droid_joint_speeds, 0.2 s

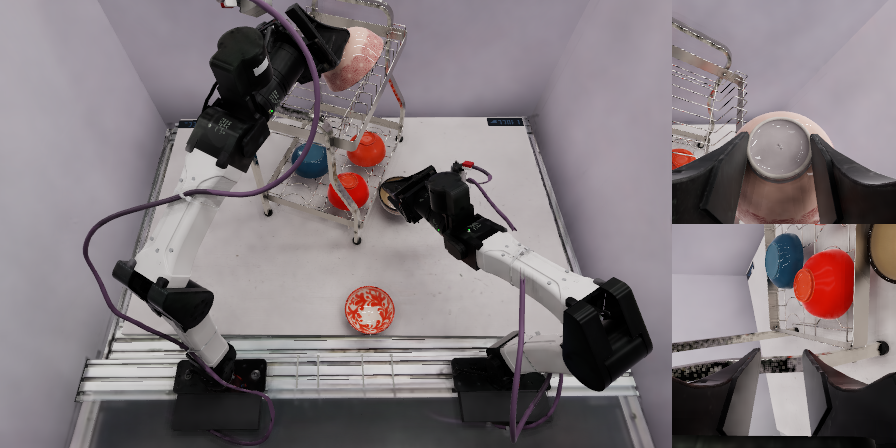R joints 30 75 47 5 6 75, 355 -79 216, 84 37 -39, -22 -44 -87, 35. L joints -31 97 123 -20 -4 -36, 420 47 553, 89 -45 10, -41 -68 60, 51. Camera -177 25 969, 51 2 -86, 0 -100 -3

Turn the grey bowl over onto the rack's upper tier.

[-0.13, 0.33, 0.43, -0.68, 0.11, -0.23, 0.58, 0.15, 0.31, 0.35, -0.08, 0.08, 0.48, 0.59]
